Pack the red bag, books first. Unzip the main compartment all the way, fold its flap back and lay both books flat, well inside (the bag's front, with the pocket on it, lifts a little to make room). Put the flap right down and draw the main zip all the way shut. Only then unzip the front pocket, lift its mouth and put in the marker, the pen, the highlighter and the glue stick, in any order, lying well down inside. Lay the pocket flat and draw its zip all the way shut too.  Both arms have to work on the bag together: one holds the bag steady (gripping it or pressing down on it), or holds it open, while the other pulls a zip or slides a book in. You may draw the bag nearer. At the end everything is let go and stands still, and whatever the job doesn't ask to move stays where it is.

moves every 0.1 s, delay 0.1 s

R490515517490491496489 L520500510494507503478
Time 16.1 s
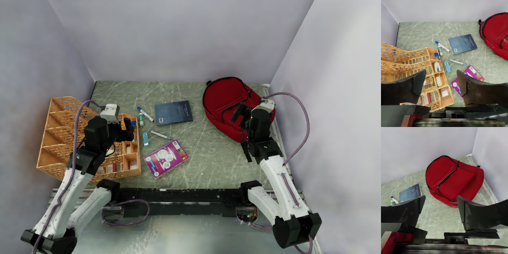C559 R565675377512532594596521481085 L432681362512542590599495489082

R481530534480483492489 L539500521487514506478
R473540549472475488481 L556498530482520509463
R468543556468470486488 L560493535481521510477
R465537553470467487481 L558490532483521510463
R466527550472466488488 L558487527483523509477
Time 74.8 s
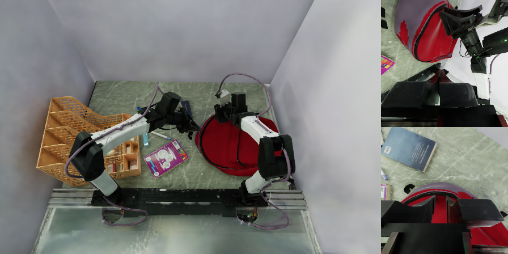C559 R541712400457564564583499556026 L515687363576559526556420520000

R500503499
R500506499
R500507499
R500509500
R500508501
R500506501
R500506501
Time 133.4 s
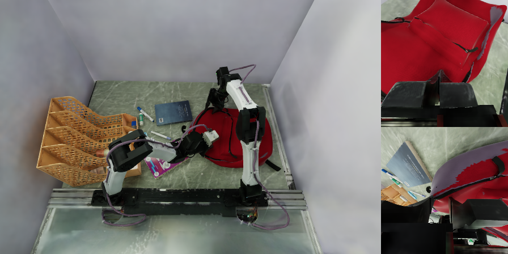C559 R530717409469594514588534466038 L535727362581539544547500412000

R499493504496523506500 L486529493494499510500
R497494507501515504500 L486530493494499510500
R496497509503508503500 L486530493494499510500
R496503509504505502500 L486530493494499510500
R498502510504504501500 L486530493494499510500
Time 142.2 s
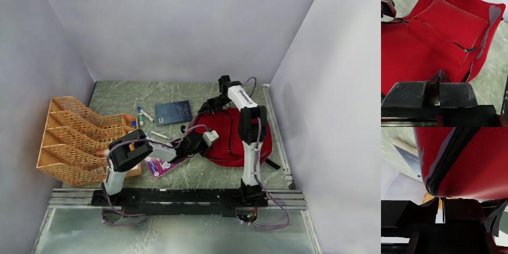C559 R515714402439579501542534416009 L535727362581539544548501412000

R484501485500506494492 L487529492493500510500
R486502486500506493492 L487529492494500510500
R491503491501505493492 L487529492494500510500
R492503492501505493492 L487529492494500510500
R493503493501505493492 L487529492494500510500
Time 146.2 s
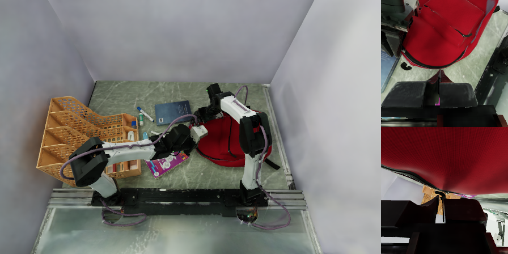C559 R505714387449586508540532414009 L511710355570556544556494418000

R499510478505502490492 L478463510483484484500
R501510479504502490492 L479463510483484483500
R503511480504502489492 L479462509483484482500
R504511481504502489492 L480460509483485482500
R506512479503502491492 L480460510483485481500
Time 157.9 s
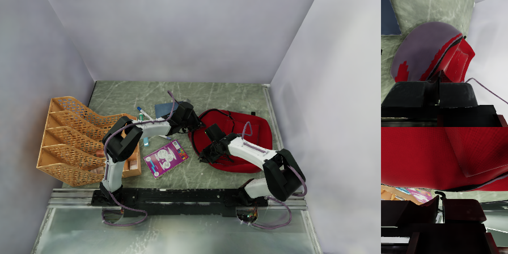C559 R518729344471594516557530423009 L525719388564557551563423507000

R510511495499512492492 L483534496493496510500
R517514494500511491492 L483534496493496510500
R523516494500509490492 L483534496493496510500
R527517494499505491492 L483534496493496510500
R529518494498503491492 L483534496493496510500
R531518494498502491492 L482534496493496510500
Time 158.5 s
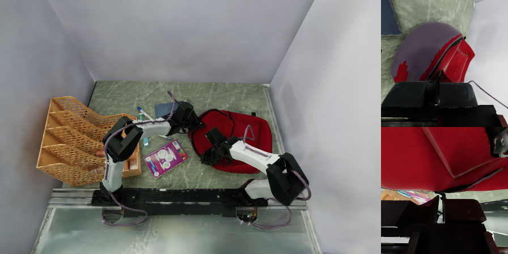C559 R522731342475595519553530421009 L525719388564557551563423507000

R533519494497501491492 L482534496493496510500
R534519495497500490492 L482534496492496510500
R532518496498500491492 L482534496492496510500
R529516498499500491492 L482534496492496510500
R524514500500500492493 L482534496492496510500
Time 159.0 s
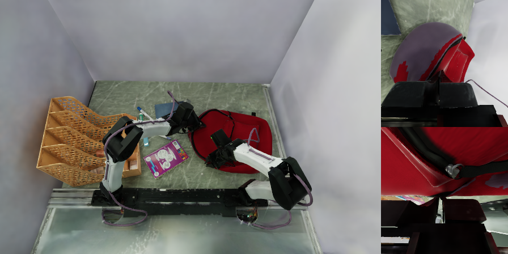C559 R529734339478596516555526420009 L525719388565557551563422507000

R521513502500501492493 L482534496492497510500
R521512504500501493493 L482534496492497510500
R521512505500501493493 L483533496493497510500
R522512505501502494493 L483533496493497510500
R519510507502502494493 L482533496492497510500
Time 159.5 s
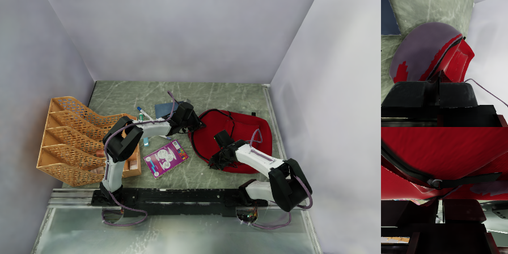C559 R532735338479597514556523421009 L525719388565557551563422507000

R516509508503502495493 L482533496492497510500
R516509508503502494493 L482533496492497510500
R516509508503502493493 L482533496493497510500
R516509508502502493493 L483533496493497510500
R516509508502503493493 L482533496493497510500
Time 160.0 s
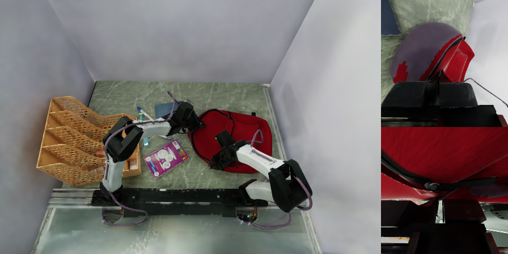C559 R532735338477596514556524421009 L525720388565557551563422507000

R516509508502503493493 L482533496492497510500
R516509508502503493493 L482533496492497511500
R516509508502503493493 L482533496492497511500
R516509508502503493493 L482532496493497510500
R518509506502503493493 L483532496493497510500
R520509504502503493493 L483532496493497510500
R522509503502503493493 L482532496493497510500
R524509501502503492493 L482533496492497510500
R523508502502503492493 L482533496492497510500
R522509501501503491493 L482533495492497511500
R521509501500503491493 L482532496493497510500
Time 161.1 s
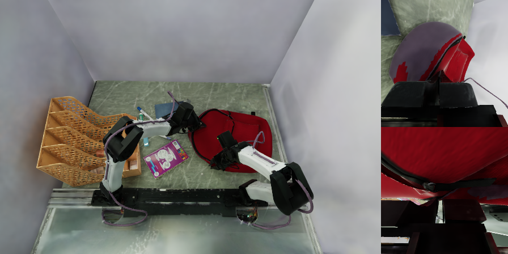C559 R533735338476596516556528422009 L525720388565557551562422507000

R521509501500504491493 L482532496493497510500
R521509501500504491492 L482532496493497510500
R520509501500504491492 L482532495492497511500
R520509501499504491493 L482533495492497511500
R521509501499504491492 L482532496492497511500
R520508501499504491492 L482532496493497510500
R519505499499504491492 L489531497493497510500
R517502497499505491492 L496531498493497510500
R522502497499505491492 L502531499493497510500
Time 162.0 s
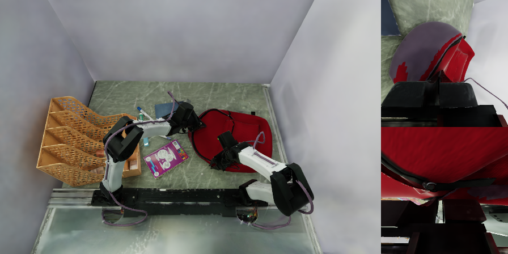C559 R533735338477596517556528422009 L526720389565557551562422507000

R526502498499506491492 L506529500493497510500
R529503498499506492492 L507528500493498510500
R529503498498506493492 L508526499493498510500
R530503498498505493493 L509524499494499510500
R529503497497505494492 L510523499495499509500
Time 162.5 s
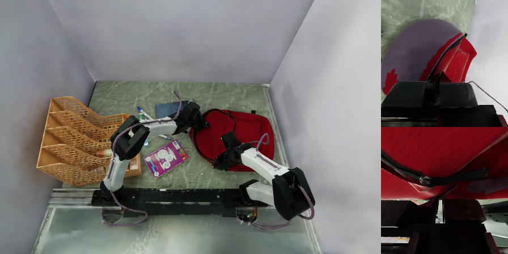C559 R538735338479596519554528420009 L533722390564559549564424508000

R529503497497504494492 L510522499495500509500
R528503496497504494492 L510521499495500508500
R523504496497503495492 L505519498496500507500
R521504495497503495492 L504518498496500507500
R520504495497503495492 L505518498496500507500
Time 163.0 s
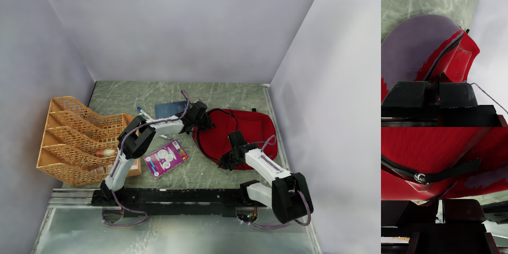C559 R543735339480596520552527419009 L539723390563561548566425508000

R521504495497503495492 L507517498496500506500
R518504495497503495492 L504517498497500506500
R517504494497502495492 L503517497497500505500
R517504495497502495492 L503517497497500505500
R518504495497502495492 L506517497497500505500
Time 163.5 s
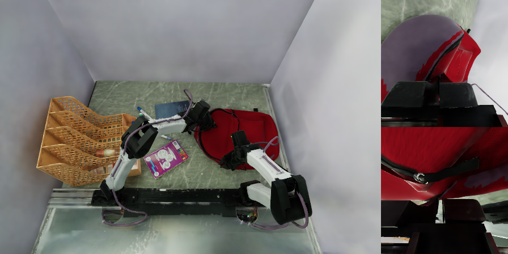C559 R546735339481596520551527419009 L542724391563562547567426508000

R518504495497503495492 L507516497497501505500
R517504494497503495492 L506517497497501505500
R515504494497502495492 L503517497497500505500
R513504494497502495492 L500517496497500505500
R512504494497501496492 L498517495497500505500
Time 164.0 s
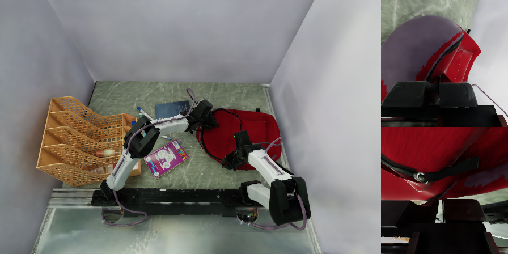C559 R547734340481596521550527418009 L545724391563562546567426508000

R512504494497501496492 L498517496497500505500
R511504494497501496492 L498517496497500505500
R510504494497502496492 L498516495497500505500
R509504495497502496492 L498516495497500505500
R508504495497502496492 L497516495497500505500
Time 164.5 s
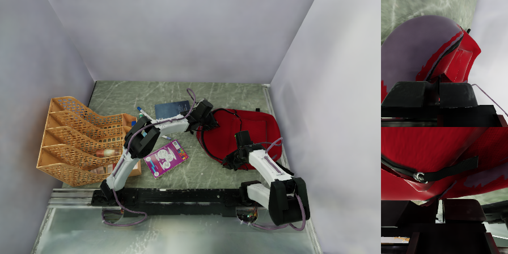C559 R548734339481596521551527418009 L545724391563562546567426507000

R508504495497502496492 L497517495497500505500
R504503497497502496514 L499505498497500505500
R500503500497502496514 L500494500497500505500
R502489497497502496513 L500480500497500505500
R498470499 L500468500498500504500
R497452499501501503500 L494455495
R496441501502501505500 L489443492
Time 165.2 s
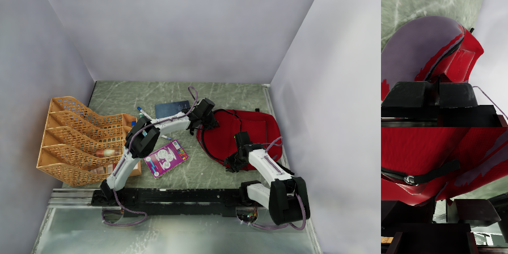C559 R552733335491599514551517416022 L544723390558569543573432512000

R495443509504492504500 L476431482503501497500
R496450512503483503500 L462418472504501495500
R496461515502469501500 L448413471506501493500
R496467520502459500500 L443411478508501491500
R496471524503452499505 L437422488509501490500
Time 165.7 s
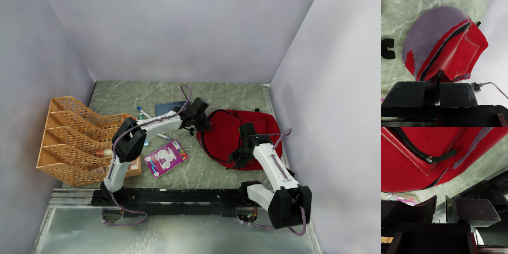C559 R555719336493599507571510430023 L525708379554573542575436514000

R496472528504448499505 L433437491507501491500
R496472529505447499505 L431448488506503493500
R496473530505446499500 L433451486505505493500
R495474529505445500500 L434449483506506492500
R495475529505445500500 L434449482506507492500
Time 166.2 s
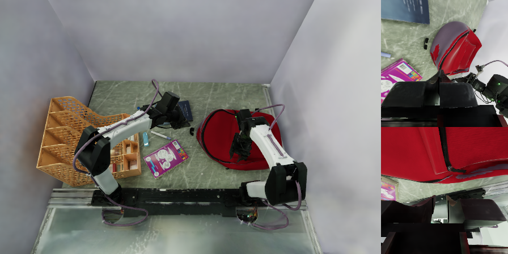C559 R558713341498600499598502481028 L494698377553572544574435517000

R494480527505445500500 L433452480506507493500
R493485526505445500500 L433455479506508493500
R491490523505445503500 L457464481506508494500
R489494523505446505500 L482472484505509495500
R487497523505446508500 L503478487505510495500
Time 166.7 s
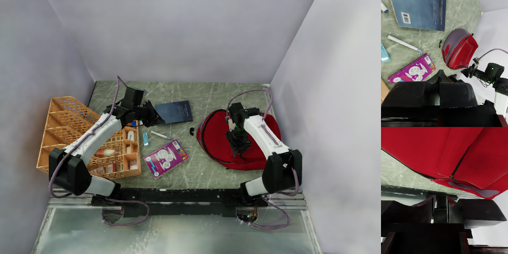C559 R561711344505600496591498542028 L472690374554571546572433517000

R484500523505445509500 L510481490504509495500
R483503523505445510500 L509479494505507494500
R481507522505445510500 L509479495506506494500
R481511520504445510500 L508479497506504495500
R480513519504445510500 L506481499506503496500
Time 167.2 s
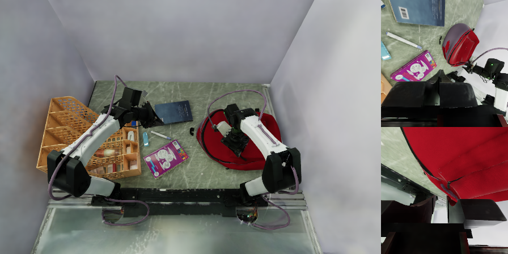C559 R563713345506600494555502584028 L473690372558570542572432514000

R479508519505459511500 L504483501505502497500
R478503519506473511500 L502487504504500497500
R478499519507486511500 L501491505503499498500
R478498516507492511500 L501495504
R478497515506495511500 L500497503
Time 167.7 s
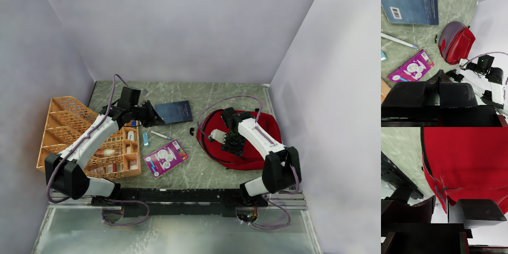C559 R563716347506600494525504597028 L474686371561567543570429510000

R478497514506496510500 L500499503
R480497512505497510500 L499499502
R483497509504499509500
R488496507503500507500
R492495505503501504500
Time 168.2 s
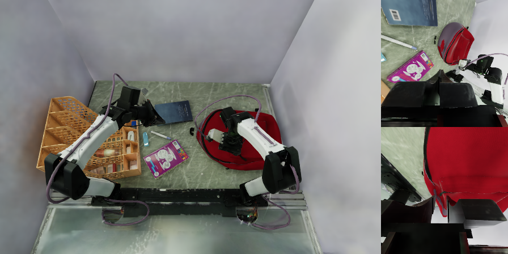C559 R559716349499600497521503598028 L475685372561566544570429509000

R496495504502501502500
R498496503
R500498501
hold
R502500499
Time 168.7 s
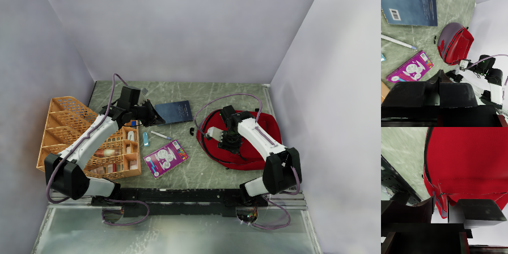C559 R557715350497600500521501598028 L475685372561566544570429510000

R502500499
R502500499
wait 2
R504511498500499499500
R506521496500497499500
R508531494500496499500
R510535491499496499500
R509529494500496499500
R507524498501496500500
R506522499
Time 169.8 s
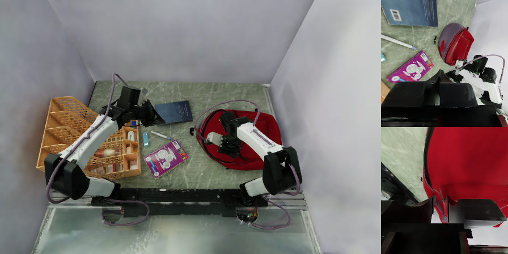C559 R558723348497600499518501598028 L474685372561566544570429510000

R506521498
R506517497
R505516496
R506517495
R506520493497499498500
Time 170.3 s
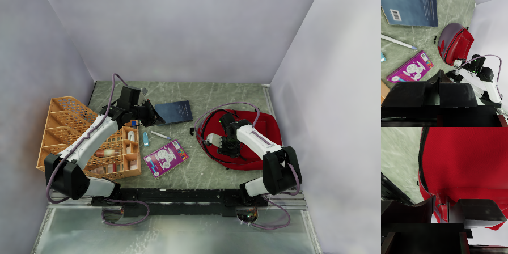C559 R558727350496600502517498598028 L474685372561566544570429510000

R507521493497499498500
R507520493496499498500
R507518493496499498472
R507515492496499498472
R507514492496499498483
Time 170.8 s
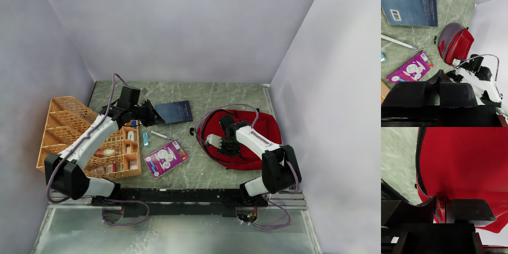C559 R558729350496600503517498599002 L474685372561566544570429510000

R507513492496500498500
R507513491496500498500
R507513491496500498500
R507513491496500498500
R507513491496500498500
R507513491496500498500
R507513491496500498500
R507513491496500498500
R507513492496500498500
R507513491496500498500
R507513492496500498500
R506508492496500498500
R506503493496500498500
R505498494496500498500
R505493494496500498500
R504488496497500498500
R503483497497501498500
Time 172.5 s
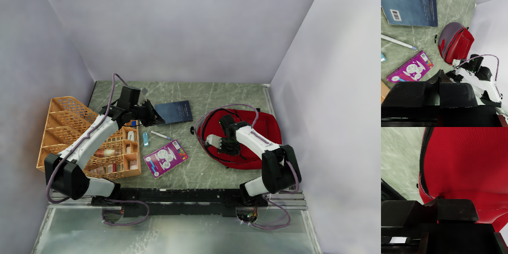C559 R558728350495600502516499599001 L474685372561566544570429510000

R503485498497501498500
R504489498
R505493497
R505495497
R505495497
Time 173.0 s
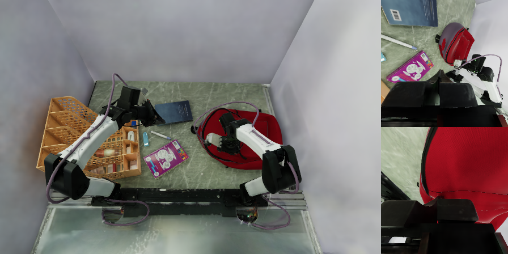C559 R558726350495600501516500599001 L474685372561566544570429510000

R505495498
R505496498
R504497499
R504498500
R503499500
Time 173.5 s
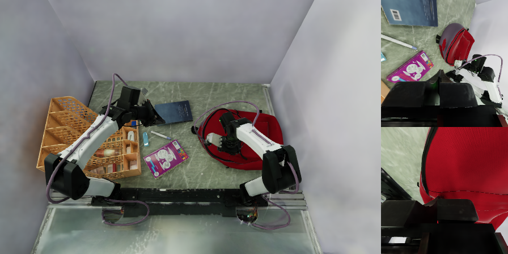C559 R558725349495600499516502599001 L474685372561566544570429510000

R503500501
R502500501
hold
hold
hold
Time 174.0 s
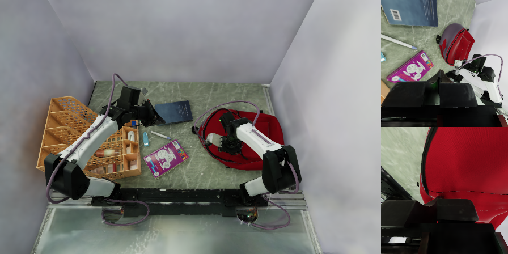C559 R559725349497600499517502599001 L474685372561566544570429510000

hold
R498500502501506500500
R496500504501511500500
R494500505501516500500
R492501507501519500500
R491501507501521501500
R491501507501521501500
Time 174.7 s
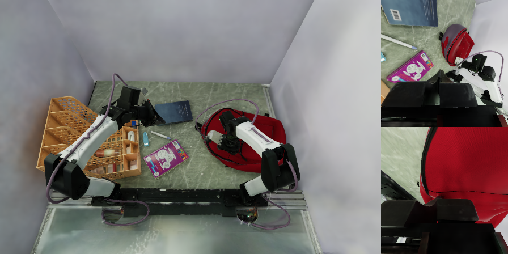C559 R558725350498600499532502595001 L474685372561566544570429510000

R492501506501516501500
R493501504501510501500
R494502503501505502500
R495502502501503502500
R495502502
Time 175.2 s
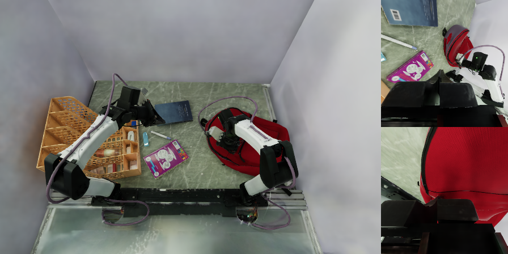C559 R557724351498600500545501589001 L474685372561566544570429510000

R495502502
R496502502
R496501501
R497501501
R497501500
